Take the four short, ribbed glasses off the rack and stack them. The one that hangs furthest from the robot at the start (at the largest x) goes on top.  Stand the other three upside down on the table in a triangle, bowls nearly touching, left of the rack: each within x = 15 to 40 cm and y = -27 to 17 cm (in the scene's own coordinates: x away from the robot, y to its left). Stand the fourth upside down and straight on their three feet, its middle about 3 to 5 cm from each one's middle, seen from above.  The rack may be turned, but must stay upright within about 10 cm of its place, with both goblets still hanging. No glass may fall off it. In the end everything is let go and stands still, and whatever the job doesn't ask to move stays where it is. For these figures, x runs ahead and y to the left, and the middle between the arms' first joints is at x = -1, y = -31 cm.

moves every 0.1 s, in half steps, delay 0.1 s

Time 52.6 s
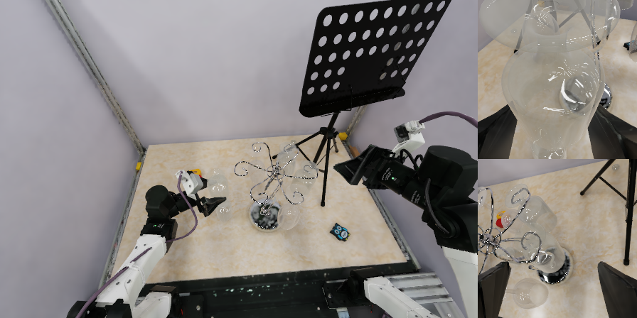C551 R573615338466531589589540521086 L482655342586500551551504414067

L453540533502510506490
L449550542499506508490
L453548545502506506490
L456546547504506506490
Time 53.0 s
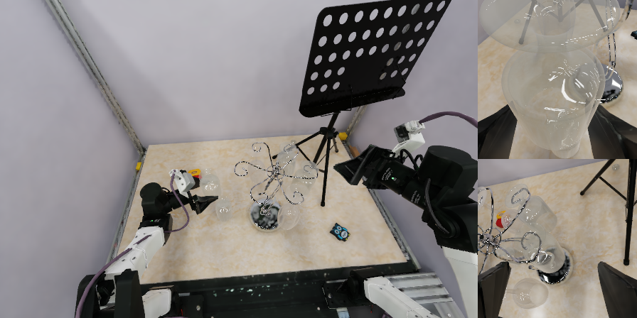C551 R573615338466531589589540521086 L474662347586503550550503414067

L471526534506508506490
L472530532506508506490
L470534532506508506490
L461550539504506504490
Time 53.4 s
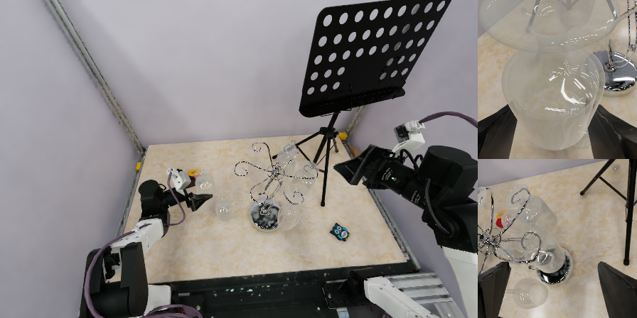C551 R573615338466531589589540521086 L468669353586504551551504414067

L459572539500506504490
L463576533500506504490
L470570530504508504490
L482572521504512504490
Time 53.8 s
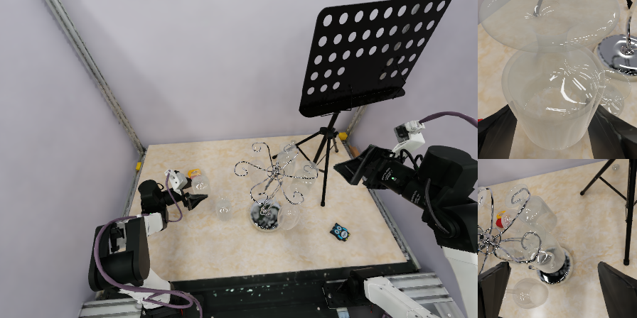C551 R573615338466531589589540521086 L462681359585507552552502415067

L493578514504514504490
L504578506502516502490
L512572497500518502490
L519558493500518500490
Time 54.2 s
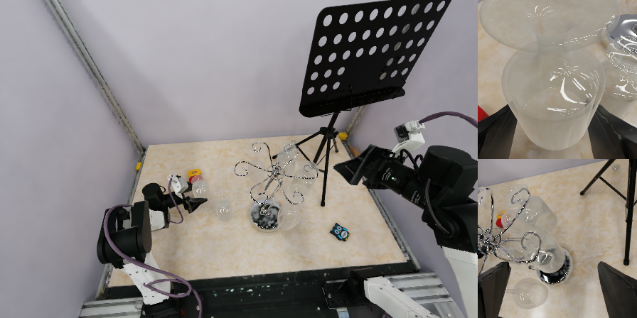C551 R573615338466531589589540521086 L460694361586508550550501413067

L523544492500520500490
L525536492500520498490
L523528492500518498490
L521526492498516498490
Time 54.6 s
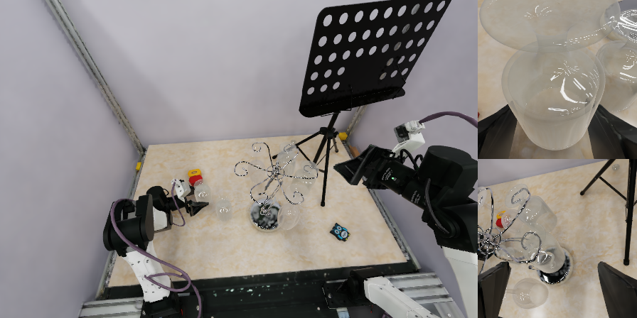C551 R573615338466531589589540521086 L461701361588509547547501412067

L517524491496514498490
L515524491492512497490
L515526493492512497490
L515526493490512497490
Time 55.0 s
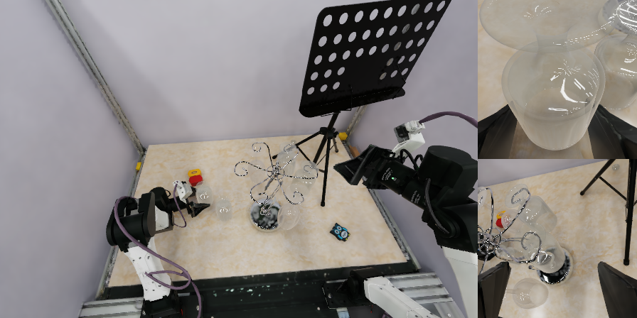C551 R573615338466531589589540521086 L462703361588509546546501411067

L517528491488512495490
L515526491488512495490
L513522489488512495490
L513514491490512495490
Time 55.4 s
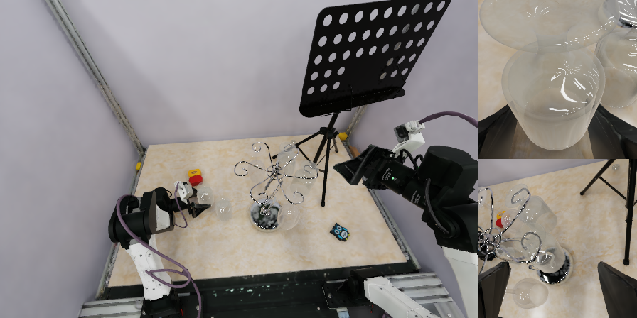C551 R573615338466531589589540521086 L463706361589509545545499411067

L513508491492512497490
L513510489492512495490
L513510487490512495490
L511510487492510495490
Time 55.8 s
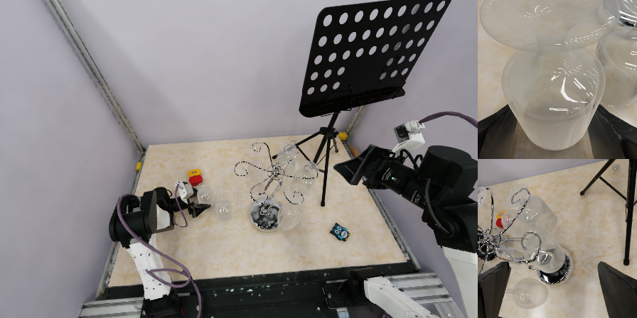C551 R573615338466531589589540521086 L463706361589509544544499410067

L509510489492506497490
L505508492494504498490
L502506496
hold
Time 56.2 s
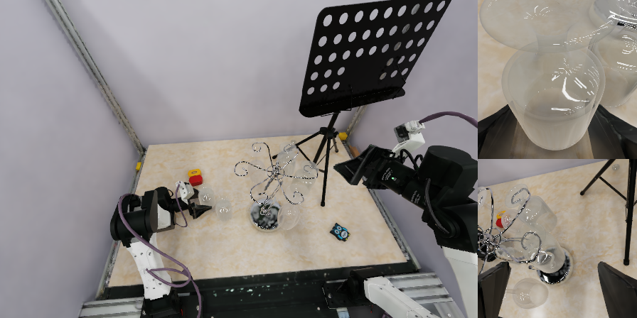C551 R573615338466531589589540521086 L464707359591509540541496409067

hold
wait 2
L504504500504502502490
L512508501508506503490
L516518495504506500490
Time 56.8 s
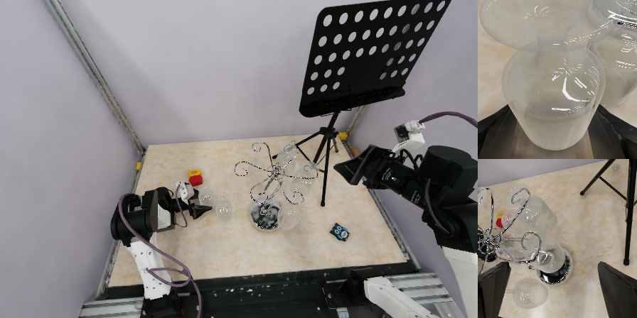C551 R573615338466531589589540521086 L465708359591509540540496408067

L521526490498508500490
L515520491
L506506494
hold
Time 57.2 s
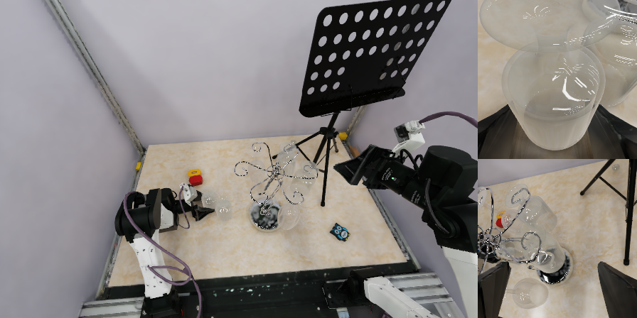C551 R573615338466531589589540521086 L467711358593509537537494407067

hold
hold
hold
L500504500
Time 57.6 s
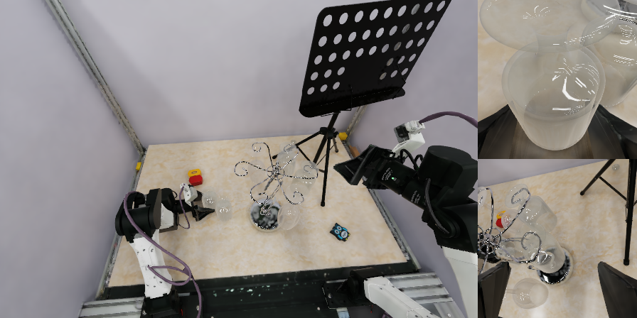C551 R573615338466531589589540521086 L467711358593509536537494407067

L500510500
L500516500
L500518500
L500512502
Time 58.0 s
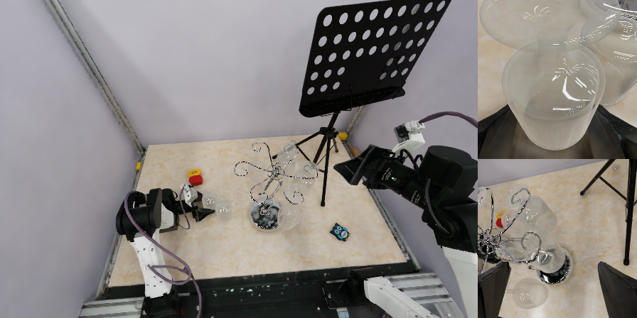C551 R573615338466531589589540521086 L468712358593509536536494407067

L500510502
L498510502500496500514
L498510502498496500512
L498510502498496500511
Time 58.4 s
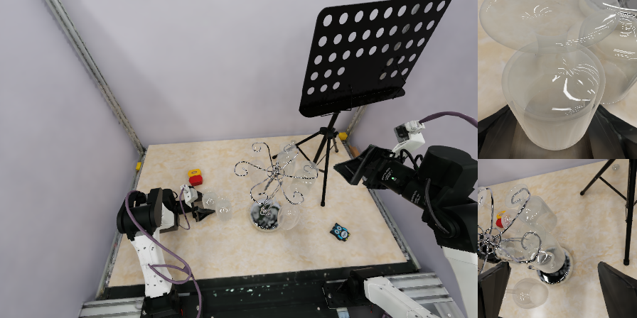C551 R573615338466531589589540521086 L468713358593508535535497406078

L500506500
hold
hold
L492488497
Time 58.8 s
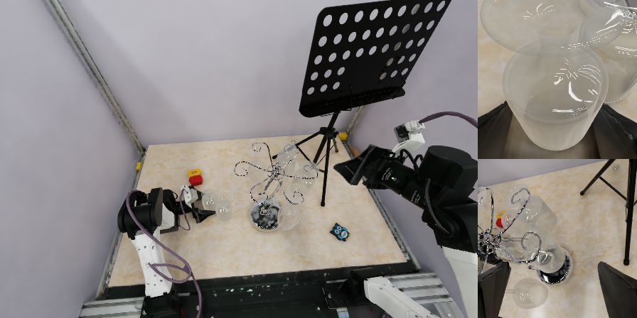C551 R573615338466531589589540521086 L468713358593508535535497407078

L486472495
L479446490498498502508
L471420488502498502508
L465406485504500502507
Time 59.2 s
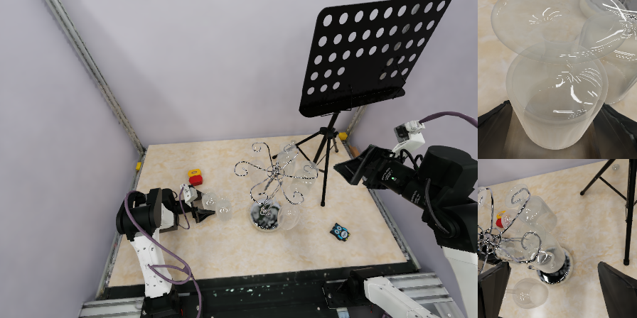C551 R573615338466531589589540521086 L467710358593509536536495407082

L467414480
L482452477496504498500
L494476479496506498500
L499490482496506496500
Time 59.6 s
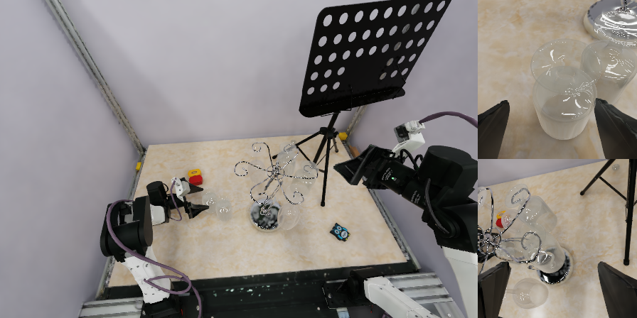C551 R573615338466531589589540521086 L462699358592510538539498408086

L501490486500506496500
L501484490504506498500
L499482492504504498500
L498484494
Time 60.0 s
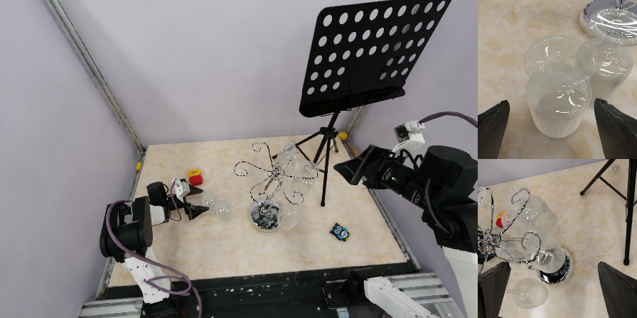C551 R573615338466531589589540521086 L462700357592510537538495407086

L498482498506502498500
L498486500
L500492500
hold
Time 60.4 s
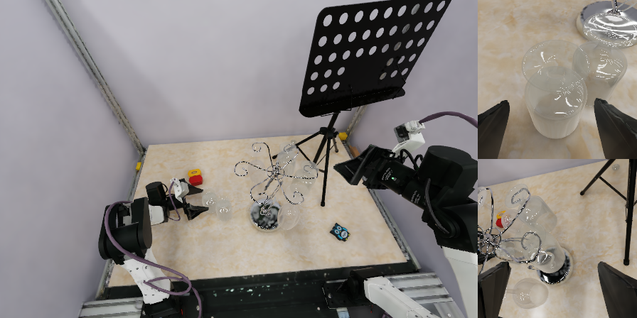C551 R573615338466531589589540521086 L462698356593509536536497407086

hold
hold
hold
L500504498
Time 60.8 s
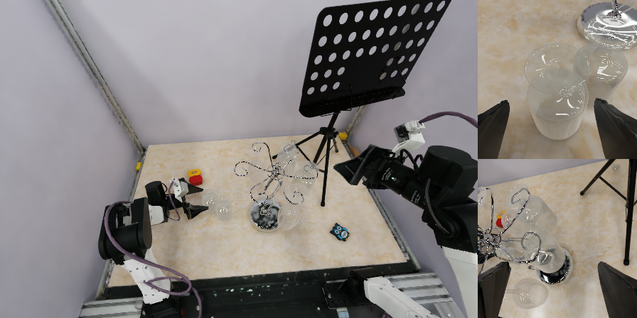C551 R573615338466531589589540521086 L462697357593508536536498407086

L500506496
L500506496
L500506496
L500504498
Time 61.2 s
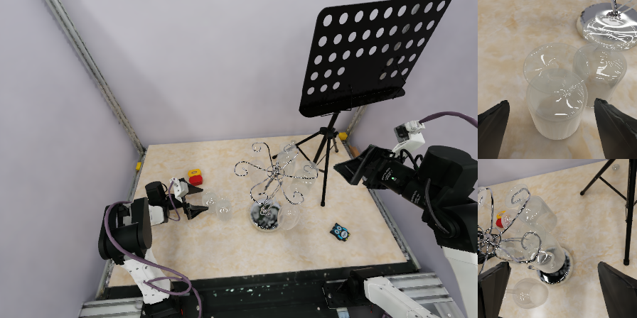C551 R573615338466531589589540521086 L462697356593508536536498407086

hold
hold
L499488492488492505500
L499476484477484508500
L509430489481484513500
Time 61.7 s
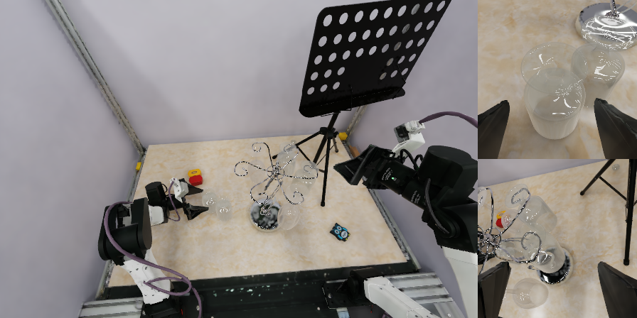C551 R573615338466531589589540521086 L462697355593509536537495407086

L518394497489488513500
L536380499493496510495
L546370501495502508495
L553370494494506504490
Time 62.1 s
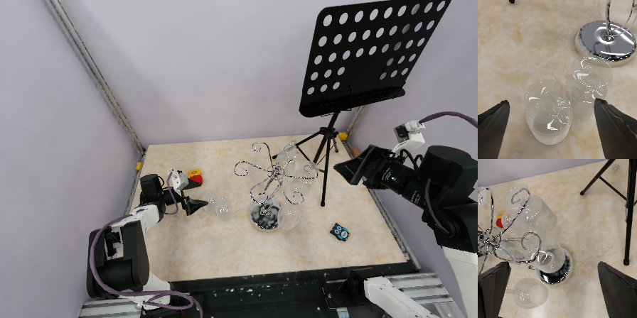C551 R573615338466531589589540521086 L464679354590514540541498409084

L555372486490508499493
L558370476490512497489
L562370471490516495493
L567368467490518493489
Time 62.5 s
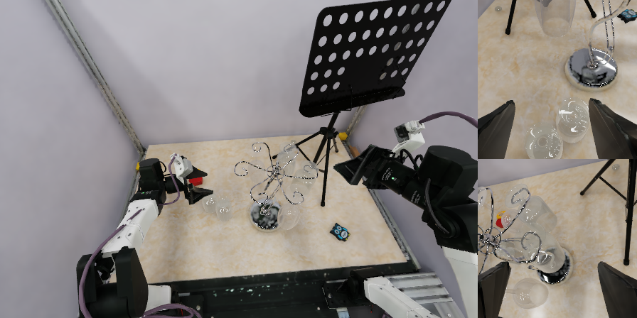C551 R573615338466531589589540521086 L473658352593513535535501406072

L569370463490520493493
L576384472488522495489
L582394480484524495493
L595404487486526497494
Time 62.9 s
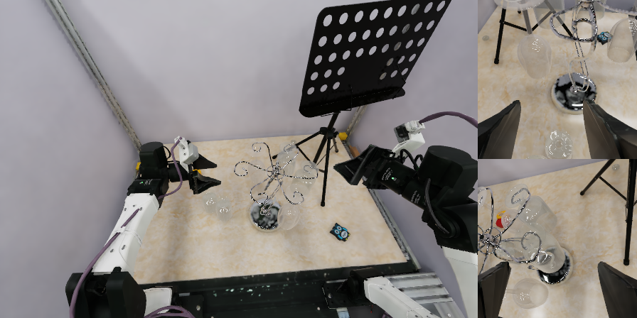C551 R573615338466531589589540521086 L483637347596511525525502403060

L607418496484528499500
L608448502482530499500
L602470506484530501500
L594486507484528501500
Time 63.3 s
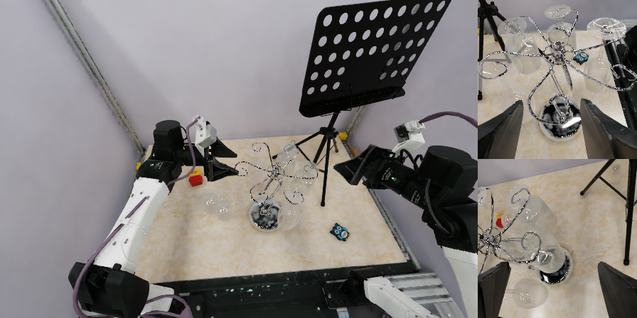C551 R573615338466531589589540521086 L500622345599509507507501400057

L572494509488522501500
L570498507490522499500
L566500505492524499500
L568500505492526497500
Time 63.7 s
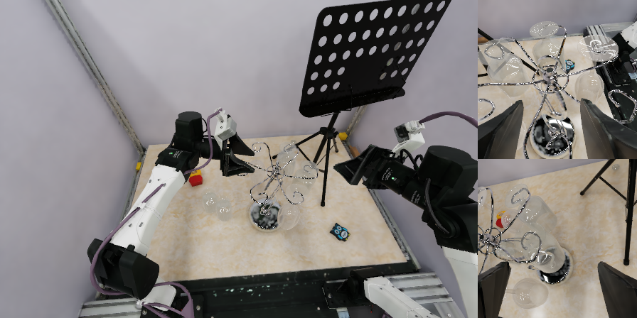C551 R573615338466531589589540521086 L511621345600509495495497400057

L566500507494524498500
L554506504494520500500
L546498507500516498500
L538494507502514496500
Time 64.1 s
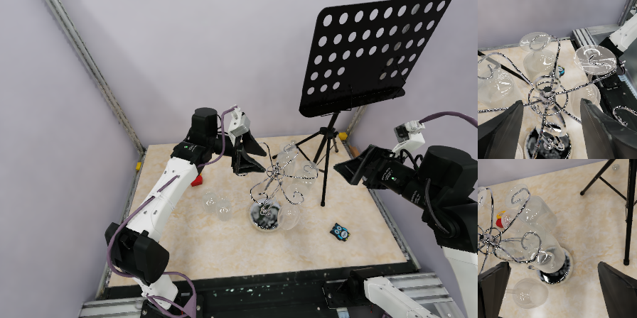C551 R573615338466531589589540521086 L520621345598507484484494401057

L534496505502514496500
L532498506502512498500
L533496508504512496500
L533496508504512496500
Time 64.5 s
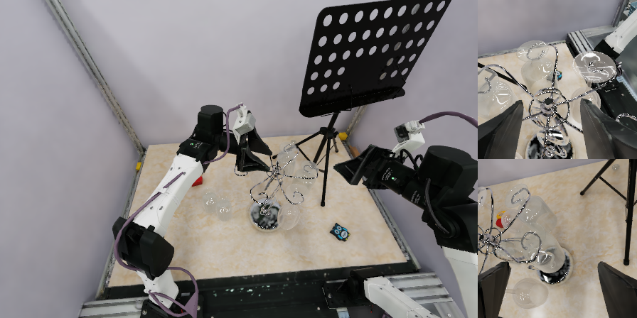C551 R573615338466531589589540521086 L523620345598506480480495402057

L530502504502510498500
L525502508502508498500
L520502507
L516502507
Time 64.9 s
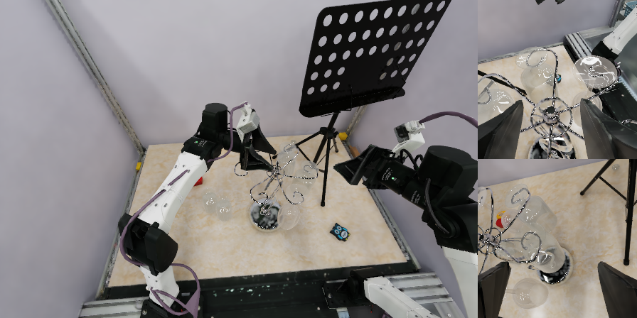C551 R573615338466531589589540521086 L525620345597506476476496403057

L516502507
L515502509
L514504507
L508504505
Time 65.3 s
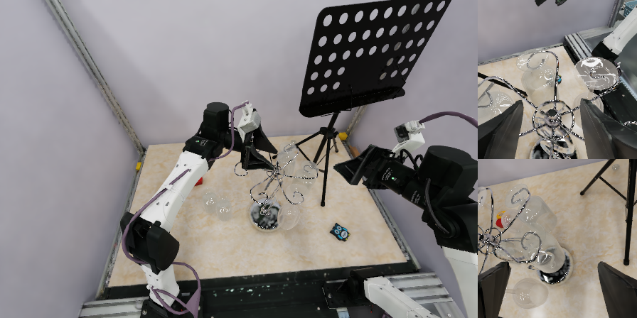C551 R573615338466531589589540521086 L526620345597505475475497403057

hold
hold
hold
hold
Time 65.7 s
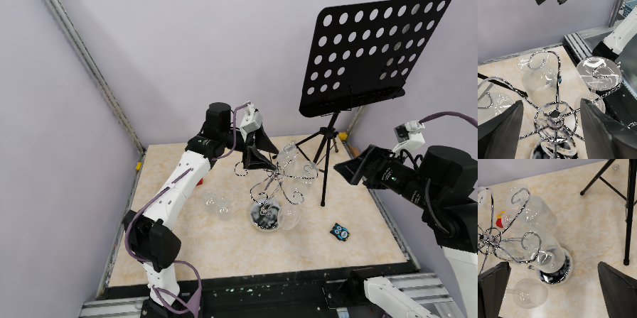C551 R573615338466531589589540521086 L527621346597505475475497403057

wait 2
L501528488497504512495
L500556476494506522495
L500570470492508527500
L506584472492508527495
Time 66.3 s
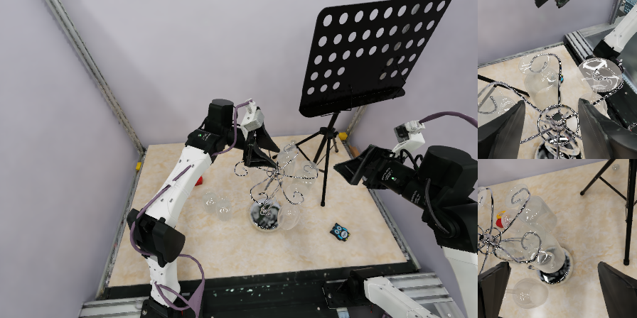C551 R573615338466531589589540521086 L528619346596508473473500404053

L513578485496508526495
L512548497499506516500
L508522501502504506500
L496514494496502504500
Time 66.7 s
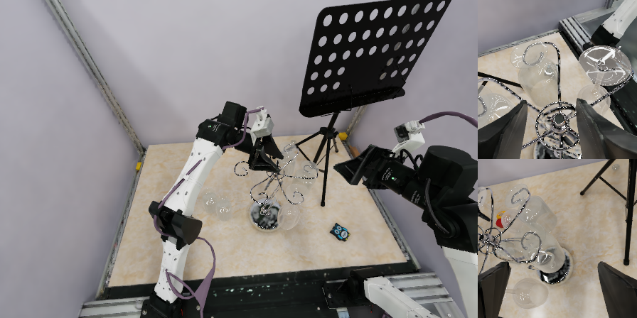C551 R573615338466531589589540521086 L531626346594515469469499405049

L493506491
L494504494498500502491
L495504492498500502491
L495504492498500502493
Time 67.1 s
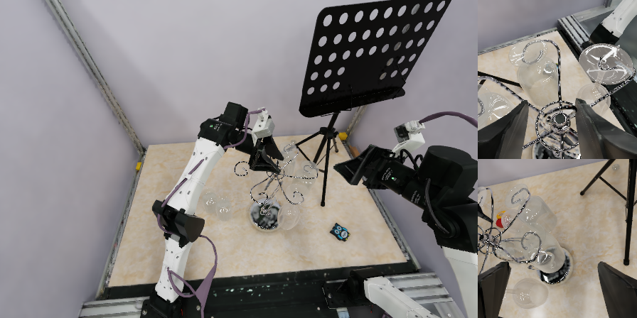C551 R573615338466531589589540521086 L531627346594515468468498405044

L494504494
L494498494
L494492494
L496490494504500500482
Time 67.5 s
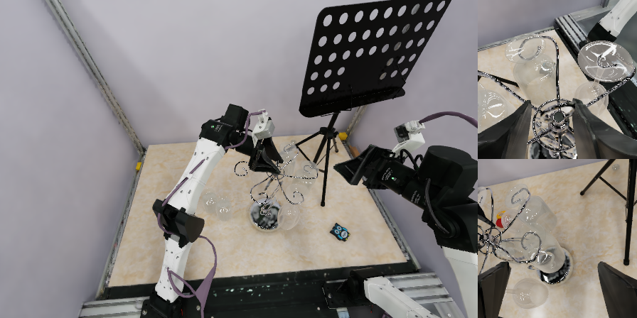C551 R573615338466531589589540521086 L531629345593515467468495405040

L496490494504500500482
L498492496502500500487
L500492500502500498490
L500492500502502496490
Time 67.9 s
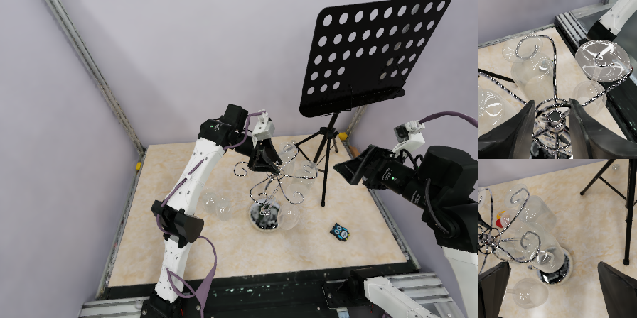C551 R573615338466531589589540521086 L531629344593517468469495405033

L502492500502502496490
L507478511508492495490
L512464523517482491490
L510464527515468491490
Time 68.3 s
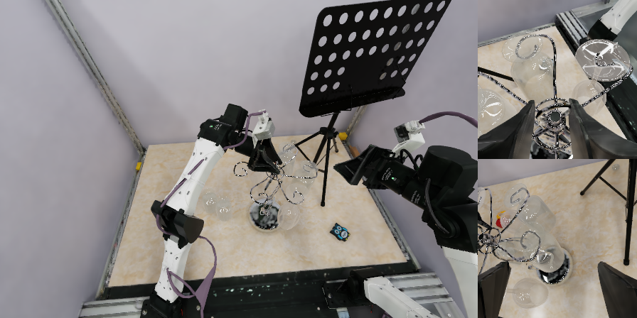C551 R573615338466531589589540521086 L530629345594518469470495405033

L506462531513458491490
L502466530511450491490
L502468528509448491490
L502472528509446491490
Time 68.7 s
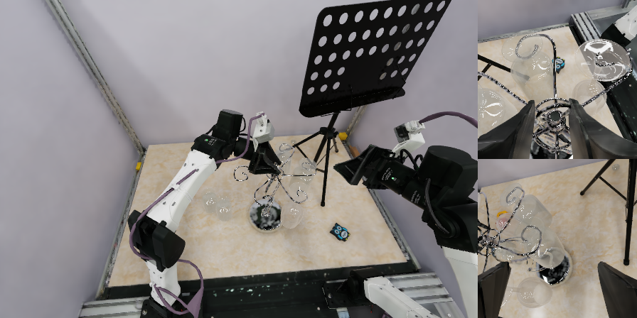C551 R573615338466531589589540521086 L530629344597518486487495401033

L500474530507444490490
L496476532507442492490
L496478532507442492490
L493480534507440492490
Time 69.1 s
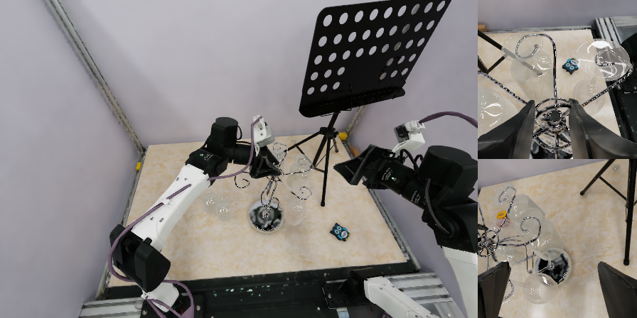C551 R573615338466531589589540521086 L529629344598519503504495400033

L491480535509440493490
L487480537509438491490
L487482537509438491490
L485482539509438491490
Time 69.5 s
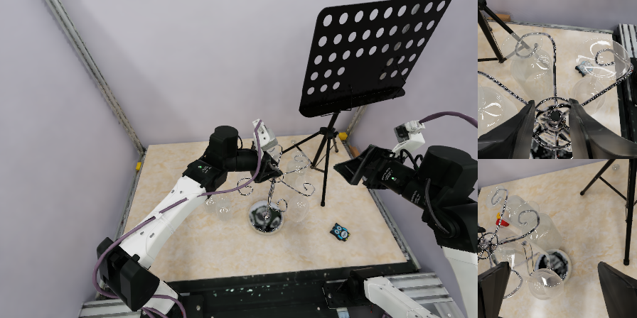C551 R573615338466531589589540521086 L529629344595520525527495404033

L483482541509436491490
L481484543509436491490
L479484545511434491490
L477484544511432491490
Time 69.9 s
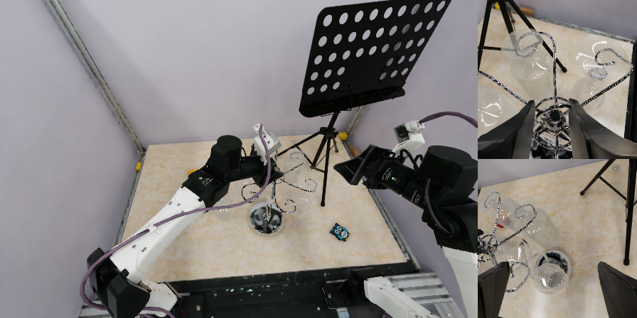C551 R573615338466531589589540521086 L529629343589521541543495410033

L475484544511432491490
L471486546511430493490
L467488546511430493490
L470490550510430495490
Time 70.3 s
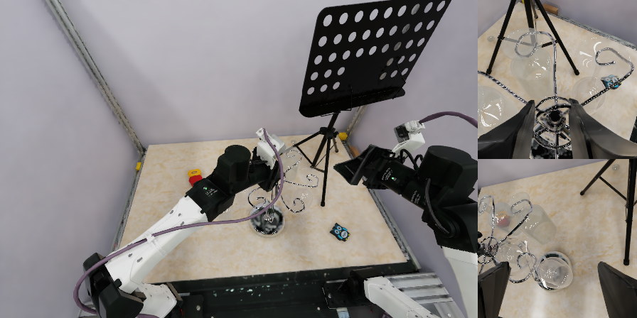C551 R573615338466531589589540521086 L529629343578522558561495421033

L470494552510430497490
L468494552510428497490
L466496552510428497490
L466496550510428499490
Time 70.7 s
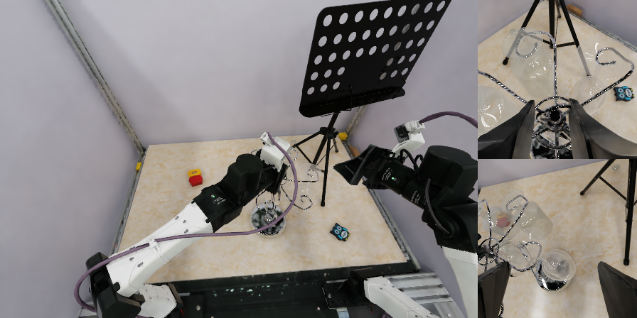C551 R573615338466531589589540521086 L529629342565522573575496434033

L464496547510428499490
L465496544510428499490
L463496541510428501490
L465498538510432501490
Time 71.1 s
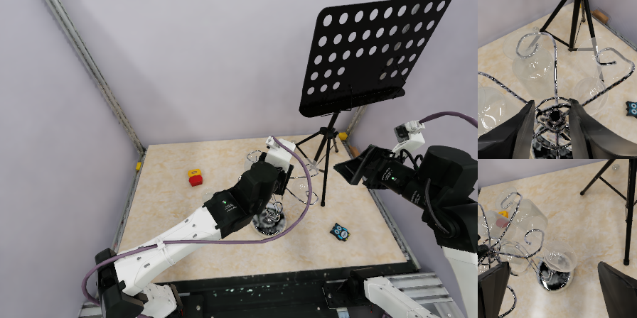C551 R573615338466531589589540521086 L529629343549521585587497451033

L467498534508436501490
L470496530508446501490
L472496528508454501490
L474492524506468500516
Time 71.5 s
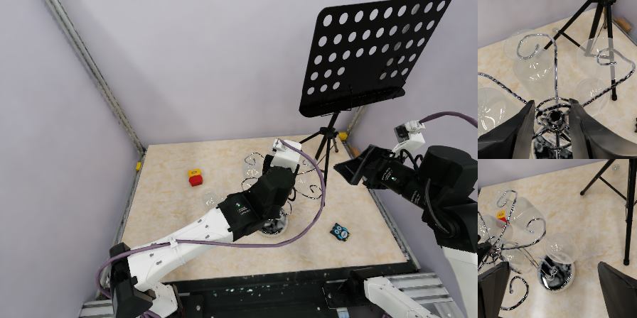C551 R573615338466531589589540521086 L530629344533520592594499466033

L476488522506478498516
L487486519506488498514
L503494516504496500500
L503496510504514500500
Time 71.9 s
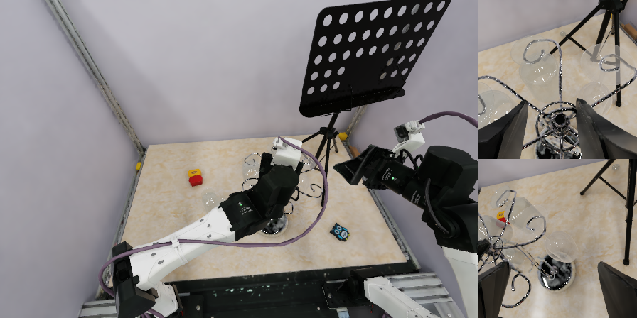C551 R573615338466531589589540521086 L529627344529518594596500471048

L504492504506530496500
L502498502506542498500
L500498494506550496500
L505498490506556494500
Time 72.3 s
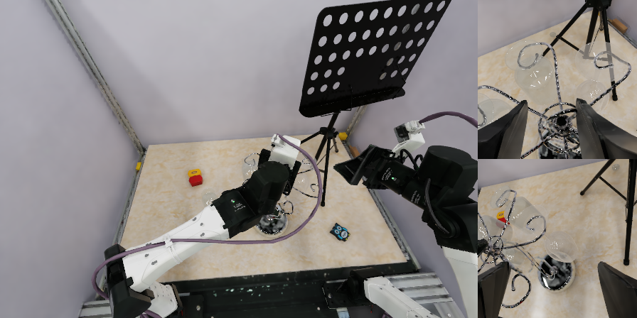C551 R573615338466531589589540521086 L528625345542518589590501457048

L513504489504558496500
L515514489502560498500
L519518487502562500500
L521526490500562500500
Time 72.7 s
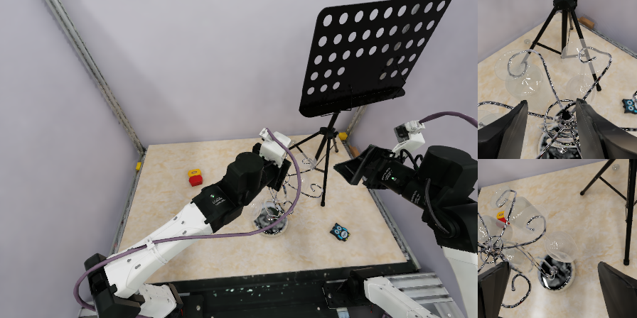C551 R573615338466531589589540521086 L528623344564517575576500435048

L523528494498562502500
L521526492498562500500
L519526491498562500500
L517528493498560502500
